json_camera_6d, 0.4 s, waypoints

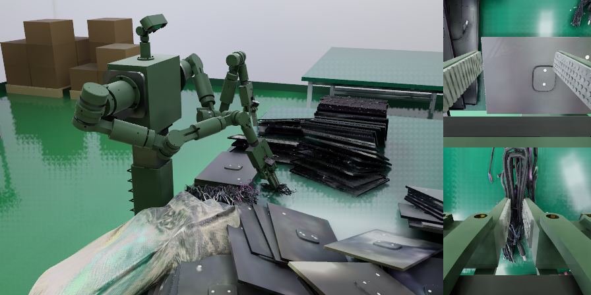R 228 156 1954, 43 79 44, -62 61 -49, 14. L 150 -91 2165, 20 94 27, -34 32 -88, 82. Camera 871, 0 -94 -34
{"right": {"position": [0.228, 0.156, 1.954], "rotation": [0.659, 0.060, -0.750, -0.619, 0.610, -0.495], "gripper": 0.014}, "left": {"position": [0.150, -0.091, 2.165], "rotation": [0.920, -0.081, -0.382, -0.339, 0.324, -0.883], "gripper": 0.082}}

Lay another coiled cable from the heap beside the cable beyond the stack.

{"right": {"position": [0.229, 0.169, 1.957], "rotation": [0.659, 0.057, -0.750, -0.618, 0.609, -0.497], "gripper": 0.011}, "left": {"position": [0.150, -0.090, 2.165], "rotation": [0.920, -0.081, -0.382, -0.339, 0.324, -0.883], "gripper": 0.085}}
